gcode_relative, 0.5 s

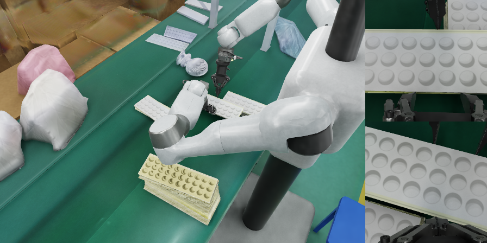R 408 -247 59, -13 36 -93, 94 34 0, 0. L 402 -133 60, 2 -54 -84, -100 -4 0, 63. Camera 32 686 1031, 34 -55 -76, -85 -53 0

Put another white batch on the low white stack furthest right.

T1 G91 G1 X-43.5 Y-30.1 Z-0.9 A0.0 B0.1 C3.5 S0.0
T2 G91 G1 X-43.4 Y-29.9 Z0.0 A-2.3 B-0.1 C0.1 S62.5
